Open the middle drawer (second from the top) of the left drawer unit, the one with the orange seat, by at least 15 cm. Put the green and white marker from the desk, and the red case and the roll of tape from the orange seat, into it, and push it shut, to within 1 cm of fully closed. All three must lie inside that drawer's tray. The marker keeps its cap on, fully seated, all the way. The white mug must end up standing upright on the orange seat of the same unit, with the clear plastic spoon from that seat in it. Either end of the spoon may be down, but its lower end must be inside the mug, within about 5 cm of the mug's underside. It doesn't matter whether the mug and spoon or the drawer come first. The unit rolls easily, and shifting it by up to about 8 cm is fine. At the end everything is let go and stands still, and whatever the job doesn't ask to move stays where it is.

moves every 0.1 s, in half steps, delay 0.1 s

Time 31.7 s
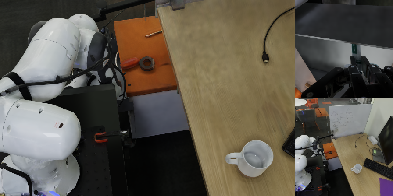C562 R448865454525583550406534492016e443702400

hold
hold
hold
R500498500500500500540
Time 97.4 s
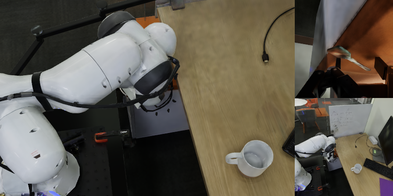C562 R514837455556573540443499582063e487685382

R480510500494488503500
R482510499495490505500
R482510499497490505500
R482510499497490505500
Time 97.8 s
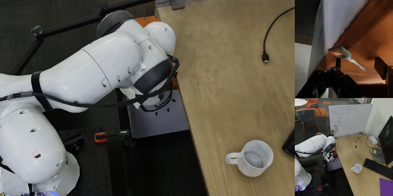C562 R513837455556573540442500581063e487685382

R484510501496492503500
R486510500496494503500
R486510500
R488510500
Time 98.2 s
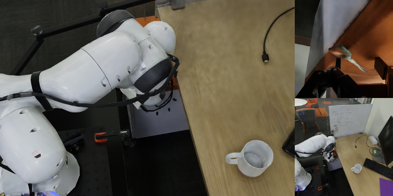C562 R512837455554574541440500580063e487684383

R490510500
R492510499
R493510497
R493510497
R493510497498498500460
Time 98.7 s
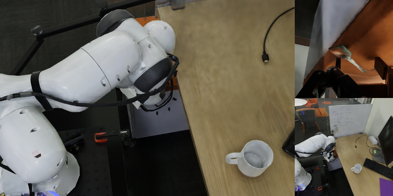C562 R512837455553574541439500579063e486684383

R493510497498498500460
R495510497498498500460
R501514492500502500460
R505516485498502500460
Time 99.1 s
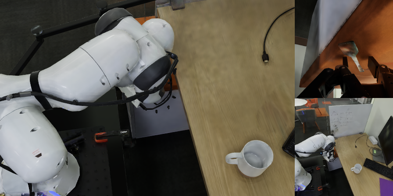C562 R510836457552574542437500578037e486684384

R509516482498504500468
R509514482498504500477e505510493
R509514482498504500478
R509514482498504500478
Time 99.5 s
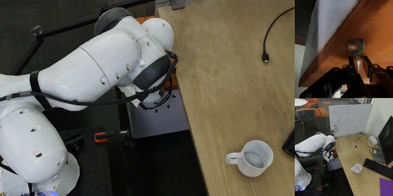C562 R510836457552574542437500578022e486683384

R509514482
R509514482
R509514482
R509514482
R509514482
R509514482
R509514482
R509514482
R509514482
R509514482
R507506481
R504500479
R502486477
R500474476
R496466478
R497456484
R501458496
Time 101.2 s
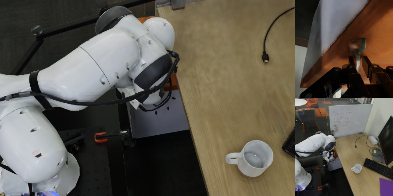C562 R508836453551575541437501577021e487682383

R507458503504506497490
R510462508506506497490
R510468510506506497490
R512470510506506497490
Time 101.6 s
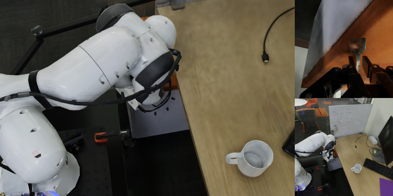C562 R508834452550576540436501577021e487679383

R512472512505506495490
R508474513506506497490
R504480510
R499488506
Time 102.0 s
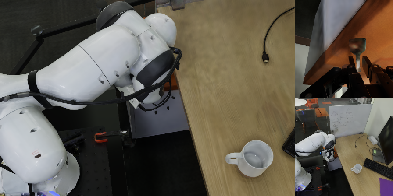C562 R509832453552575541438501578021e488677383

hold
hold
R500504498
R500504500
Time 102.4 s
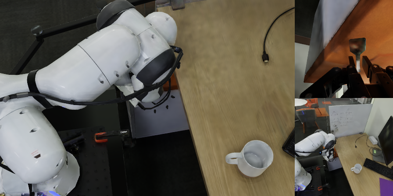C562 R509830453553574541439500579021e488676383

R500504502
R498504502
R498504502
R500504502
R500504502
R500504502
R500504502
R500504502
R500504502
R500504502
R500504502
R500504502
R501504504
R503502504
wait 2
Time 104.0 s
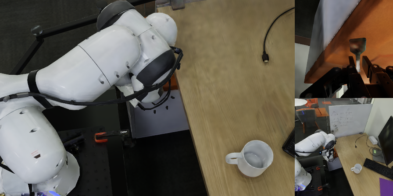C562 R509831453553574541439500579021e488677383

hold
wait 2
R493484481475482498490
R487466462455466496490
R483432438435452497490
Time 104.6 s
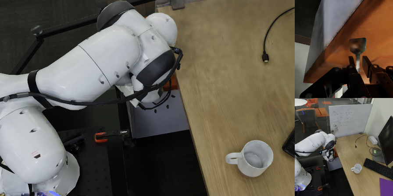C562 R509831452552576539436505577021e488675383

R487394425427446499490
R493358414427444503490
R496336405432446504490
R501334398440452504490
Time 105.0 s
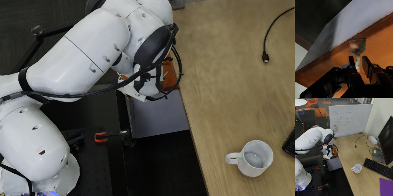C562 R507823444544587522419528552021e483663387

R499342392448458503490
R499356389456462504490e453344474
R497366389460466505490e461356462
R496374387463466507490
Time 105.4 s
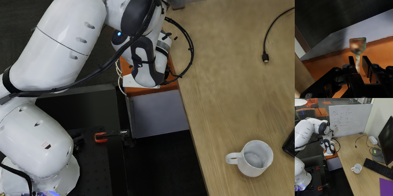C562 R509804433539592508410537523021e476643388

R496376387465466508490
R496372385465464508490
R494368383467462508490
R494366383469464507490
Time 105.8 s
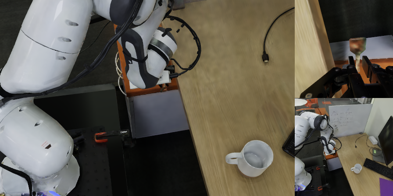C562 R511790420536593498407536499021e473628382

R494368383473468507490
R502370384477472506490
R512372380476474504490
R526378380478478502490
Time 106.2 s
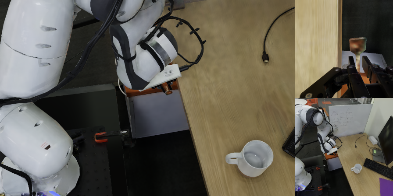C562 R513775407534594491408531476021e469614372

R532384383478480500490
R545388385478480500490
R553392387478480500490
R569392384476480500490
